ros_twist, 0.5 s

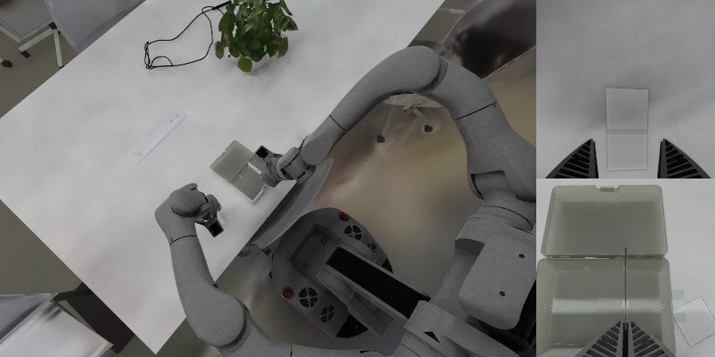R 522 -45 82, 34 0 -94, 0 -100 0, 1. L 586 196 58, 11 -3 -99, 26 97 0, 60. Camera 308 199 1093, 18 -23 -96, -78 -63 0

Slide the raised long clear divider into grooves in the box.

right_twist: {linear: {x: -0.002, y: 0.000, z: -0.012}, angular: {x: 0.00, y: 0.00, z: 0.00}}
right_gripper: {position: 0.000}
left_twist: {linear: {x: 0.000, y: 0.000, z: 0.000}, angular: {x: 0.00, y: 0.00, z: 0.00}}
left_gripper: {position: 0.061}
